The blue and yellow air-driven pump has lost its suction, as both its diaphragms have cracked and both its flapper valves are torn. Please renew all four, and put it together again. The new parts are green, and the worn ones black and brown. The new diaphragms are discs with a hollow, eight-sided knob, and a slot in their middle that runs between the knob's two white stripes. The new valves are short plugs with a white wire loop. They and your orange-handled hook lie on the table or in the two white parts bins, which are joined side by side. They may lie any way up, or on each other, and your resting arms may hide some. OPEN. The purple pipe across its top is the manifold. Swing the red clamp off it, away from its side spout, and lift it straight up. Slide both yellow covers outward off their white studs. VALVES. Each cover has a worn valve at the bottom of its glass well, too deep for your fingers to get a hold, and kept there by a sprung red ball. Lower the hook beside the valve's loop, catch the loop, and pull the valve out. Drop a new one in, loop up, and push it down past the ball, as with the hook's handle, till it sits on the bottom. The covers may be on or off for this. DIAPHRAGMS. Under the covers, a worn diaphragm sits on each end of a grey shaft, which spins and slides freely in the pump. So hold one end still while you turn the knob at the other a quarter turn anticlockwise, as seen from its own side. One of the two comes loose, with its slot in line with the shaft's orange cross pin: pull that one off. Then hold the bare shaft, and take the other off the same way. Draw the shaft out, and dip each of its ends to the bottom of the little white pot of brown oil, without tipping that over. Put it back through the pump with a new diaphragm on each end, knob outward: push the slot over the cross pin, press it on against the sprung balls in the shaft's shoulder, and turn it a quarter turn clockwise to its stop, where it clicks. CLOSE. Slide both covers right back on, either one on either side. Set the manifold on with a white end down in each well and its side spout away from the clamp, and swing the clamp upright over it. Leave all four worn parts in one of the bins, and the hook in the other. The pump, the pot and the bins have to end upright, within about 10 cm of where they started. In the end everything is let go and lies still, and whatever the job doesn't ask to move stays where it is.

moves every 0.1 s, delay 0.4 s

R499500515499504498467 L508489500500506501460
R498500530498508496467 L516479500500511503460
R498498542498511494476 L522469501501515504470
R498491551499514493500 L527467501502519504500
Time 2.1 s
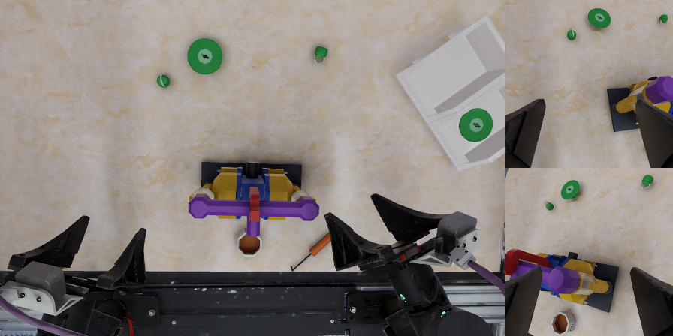C597 R542634221462536585587545520091 L451634213522538590597479485091

R500484553502515494500 L530474499502521505500
R502476551505516495500 L530482497501522506500
R503477552504517495500 L531486496501523506500
R503482552503517494500 L531488496501523506500
R503484552502517494500 L530489496502523505500
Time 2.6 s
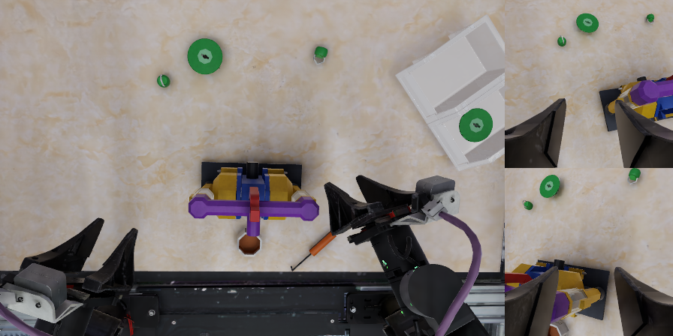C597 R539640233473547584592537508058 L456626215532538587595481474051

R505487550501517493500 L531489496502523505500
R506489548500517493500 L531490496503523505500
R506490546499517492500 L531490496503523505500
R507494546499518492500 L531491495503524504500
R508498545498518492500 L531491495504524504500
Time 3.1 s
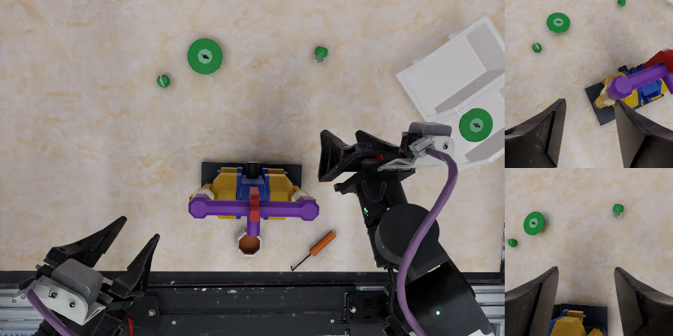C597 R537637252490549587595530494058 L465624215548543577587486453051

R509502543498518492500 L530492495504523504500
R510512538498517492500 L531493494504524504500
R512520533498516492500 L531493494504524503500
R513525528498514493500 L530492495504523503500
R512530521500512495500 L530495494504524503500
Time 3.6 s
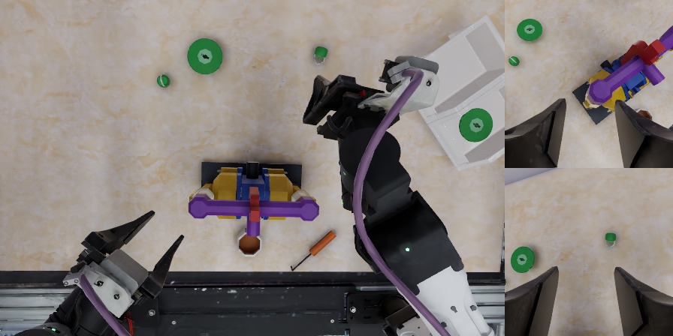C597 R535637270507551586595521479058 L475624216561547563575491434051

R511532514501509496500 L530498494503524503500
R510531510503508498500 L529499493503524503500
R509536508504507499500 L530504493503524503500
R508540508504506499500 L530507493503524502500
R507539507504505499500 L528508492503523502500
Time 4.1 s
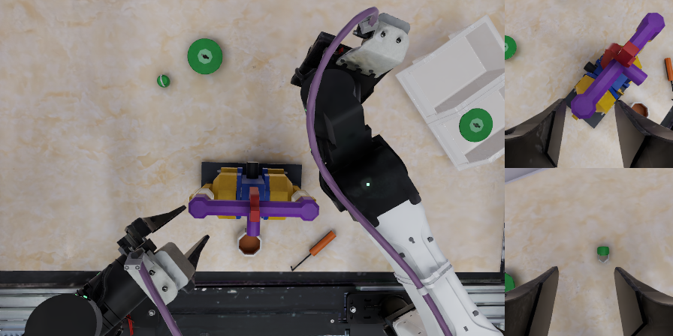C597 R535650280520555581594512468058 L484626216572550548558495419051

R507526508505505500500 L522503493503518501500
R506518509506505500500 L515495494504513499500
R506512509506505501500 L509490494504509498500
R507513508505505500500 L506489495504507497500
R508515506503505499500 L506489495503506497500
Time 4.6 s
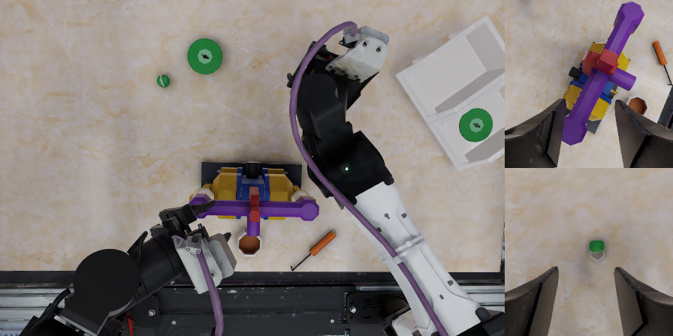C597 R536667279522556580594510467058 L493632216577556531540496408051

R508514505503505499500 L506489495503506497500
R508512504503505499500 L505489495502505497500
R509510504503505499500 L505490496502505498500
R508509504503504499500 L503493497502503498500
R508509504502504499500 L502497497
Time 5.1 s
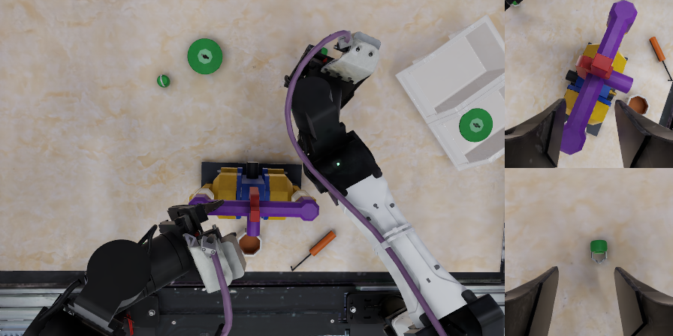C597 R536672280522554581594512467058 L494632216578555529536498407051

R509509504502504499500 L500501498
R509507504502504499500
R508504503502504499500 L499502500
R508503502501504499500 L499502500
R507501502501504499500 L499502500
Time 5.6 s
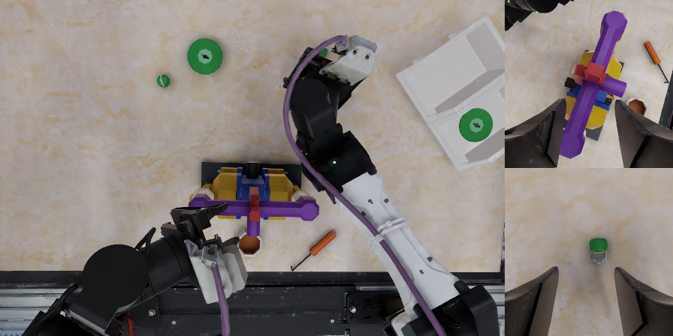C597 R536676280522553582593513467058 L495629215581552526531499405051

R507502502501504498500 L499502500
R507502502501504498500 L499502500
R507501502501504498500 L499502500
R505500502501503499500 L499503500
R504498502 L499503500
R502497502 L500502501
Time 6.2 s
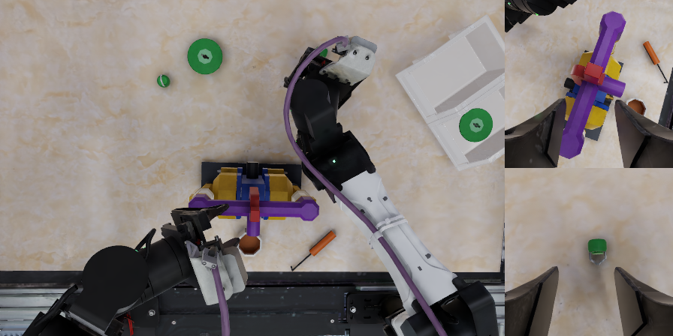C597 R536677281523553582593513466058 L495629215581552527531500405051

R500498501
R499498501
R498498501
R498498501
R498498501
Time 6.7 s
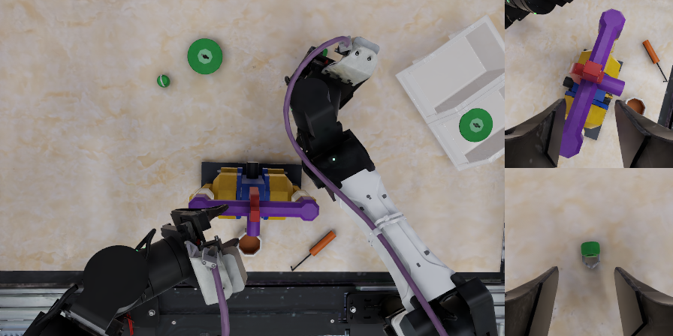C597 R538677281526552582592512463058 L495630214581553526531499405051

R498499501
R498499501
R498499500
R499498501
R498498501
R500509507500496501500 L510504502
R503520514501493501500 L520508502
R503524515500493501500 L526511504
R504525513499493500500 L525516508
R501522507499494499500 L521517511
R497517505499495499500 L519517512
R498520508500495499500 L513513508499498500479
R500526510499496499500 L507509506499499500479
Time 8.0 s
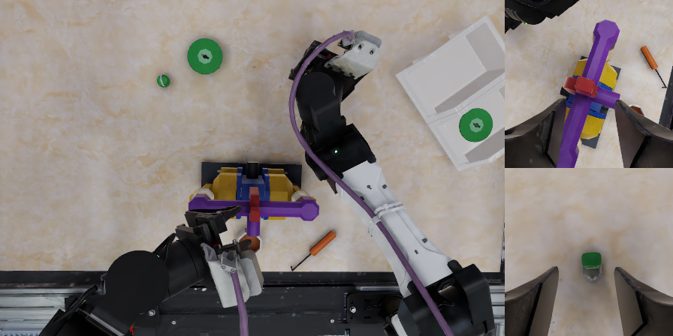C597 R540682285524551583593514465058 L502631214582552525530500404051

R500520509499496500500 L502507515493499501485
R500510507500497500500 L501507525488499501500
R498501503500497500500 L502509534483499501500
R498501501 L500510535480500501500
R498502501499497500500 L497512530479501501508
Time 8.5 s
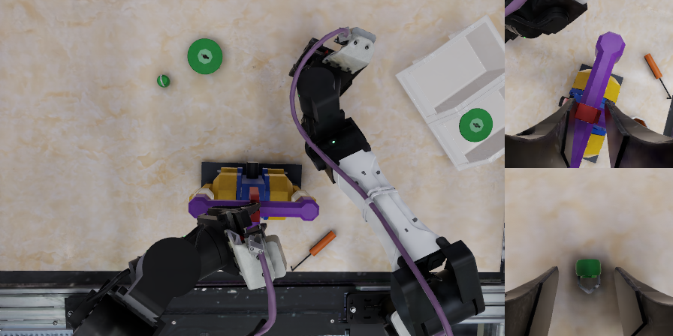C597 R540690288522551583593513467058 L506634216581552526531500405030

R498502501499497500500 L497514526478502500508
R498502501 L497517523477502500506
R499502500 L497520521476502500500
L497523519476502500500
L496525517476502500500
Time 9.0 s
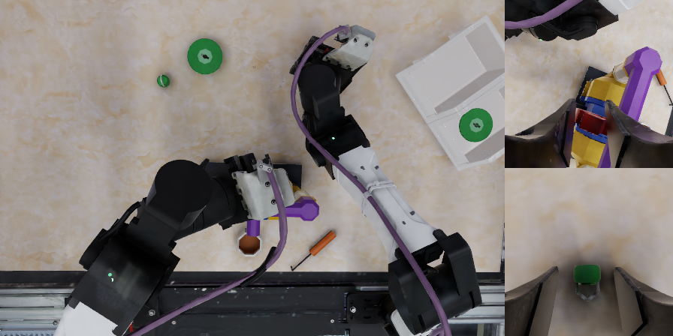C597 R540690289521551583594514468058 L508638232580558518533482407037

L495526512477502500500
L494524508479502500500
L494520504481501499500
R501502499 L494512499485501499500
L494511497487501499500
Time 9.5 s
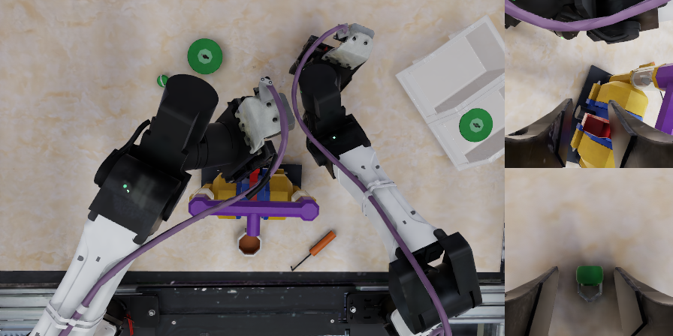C597 R540690289520551584594514470058 L509647243579561503533461414038

L493510496487501499500
L493511497487501500500
L493513497487501500500
L493513498488501500500
L493511497488501500500
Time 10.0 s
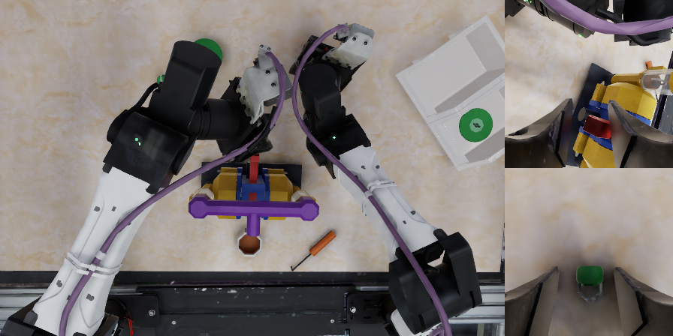C597 R540690289520551584594514470058 L510652246580560496533451419038

L493510497489501500500
L493508496490500500500
L493505495492500499500
L493503495493500499500
L493502495493500499500
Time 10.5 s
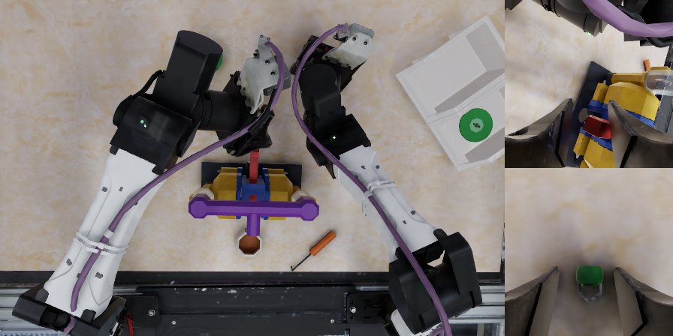C597 R540690289520551584594514470058 L510656247579560491533445423038

L493502495493500499500
L493502495493500499500
L494502495494501499500
L496503496495501500500
L498503497
L499501498
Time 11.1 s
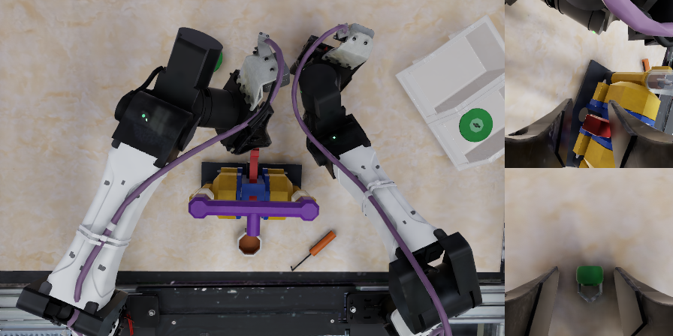C597 R540690289520551584594514470058 L509657247580560490533443425038

hold
hold
hold
R501501499500500499460 L500500501502500500520
R501501499500500499460 L499501501502500500520
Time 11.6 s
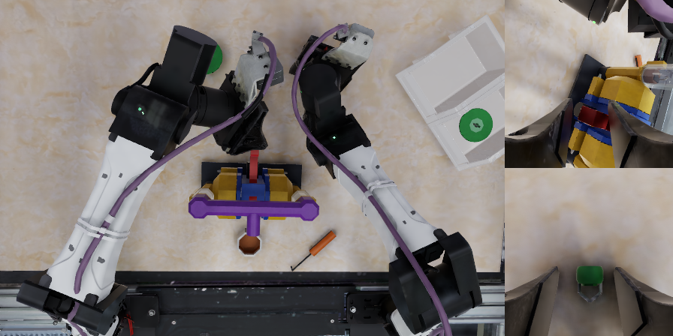C597 R540690289520551584594514470058 L508658246580559486533439428038

R500500499500500500460 L498502501502500500515
R499499499500500500475 L498503501
R499499499500500500475 L486493500502500500494
R499499499500500500476 L475484500502501500494
L466474499503501500495
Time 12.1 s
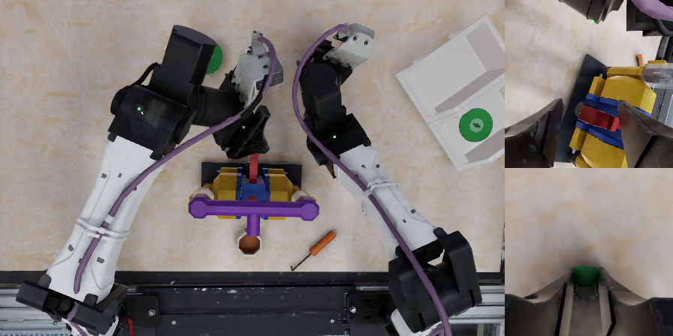C597 R540691289520551583594513469025 L508658247580559486532440427057

L470473500504501500500
L478465490509505500500
L488459476514509501500
L493455470516511501500
L493449466521513501500
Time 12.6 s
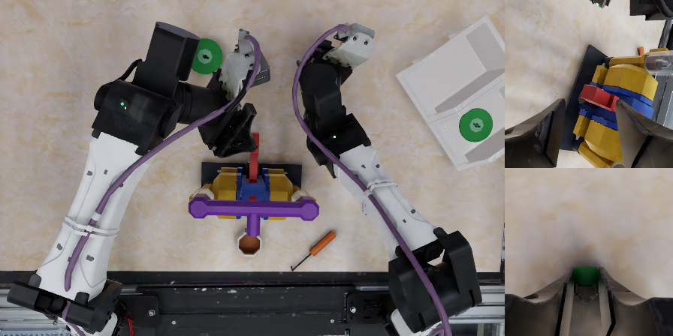C597 R540691289520551583594513469025 L499655248579560487533440427052

L491452462523514503500
L492467468518512504500
L491478466519512505500
L490485465520513505500
L491492472516510505500
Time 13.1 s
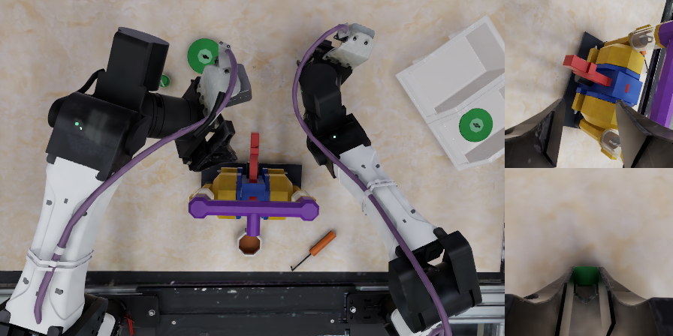C597 R540691289520551583594513469025 L494642241578562489525453415052

L492491475519511504500
L494495479520510503500
L493503477518510504500
L496500486515507502500
L498497492516506501500
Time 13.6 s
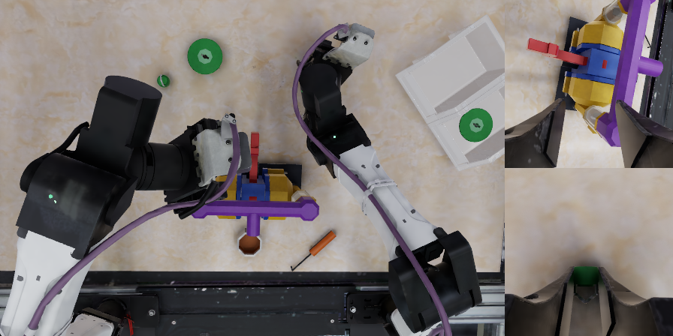C597 R540691289520551583594513469025 L491635230573567490513471405052

L499499495515505501500
L498502492513505501500
L500500492512505501500
L500498494512505500500
L500499494512504500500
